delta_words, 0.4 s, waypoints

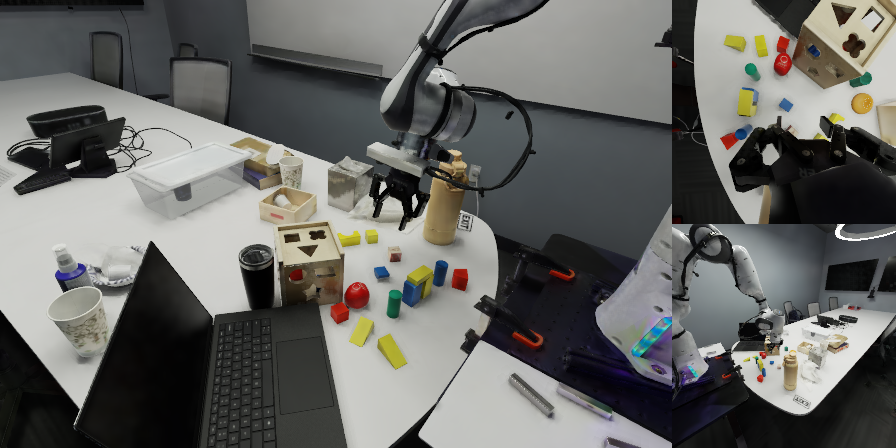R 136 464 745, -24 96 -17, -76 -7 64, 70. Camera 609, 1 54 84, 100 -2 0

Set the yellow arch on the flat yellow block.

R left 55 down 22 away 61 tipaway 19 ccw 25 tipright 8 open 1
